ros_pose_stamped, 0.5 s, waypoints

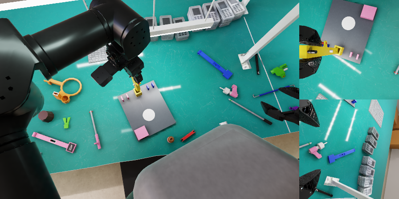R 268 -450 220, 75 29 -59, 38 -92 3, 92. L 454 54 202, 0 -2 -100, 86 52 -1, 22. Camera 168 51 861, 27 -6 -96, -21 -98 0
right_pose: {position: {x: 0.2676, y: -0.4505, z: 0.2197}, orientation: {x: -0.874, y: -0.178, z: -0.446, w: 0.076}}
right_gripper: {position: 0.0924}
left_pose: {position: {x: 0.4543, y: 0.0541, z: 0.2015}, orientation: {x: 0.491, y: 0.871, z: -0.009, w: 0.007}}
left_gripper: {position: 0.0219}

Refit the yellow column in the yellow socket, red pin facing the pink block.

left_pose: {position: {x: 0.4520, y: 0.0544, z: 0.2079}, orientation: {x: 0.616, y: 0.788, z: -0.004, w: 0.002}}
left_gripper: {position: 0.0000}
